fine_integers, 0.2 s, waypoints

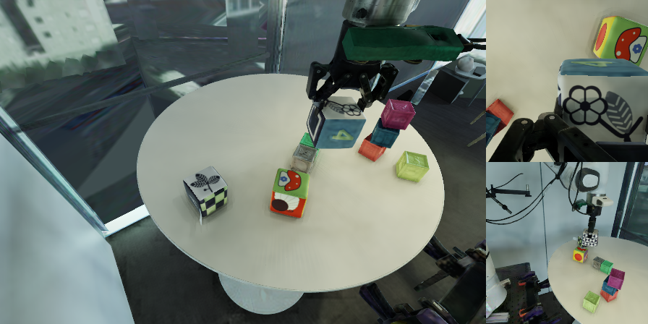R 541 66 229, 0 3 -100, 55 84 2, 73. Camera 316 435 504, 58 -37 -72, -55 -84 -1
54147,6617,22944,-8941,-30014,-391,7319

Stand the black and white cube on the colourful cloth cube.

54190,13425,19105,-12562,-28790,6,3332
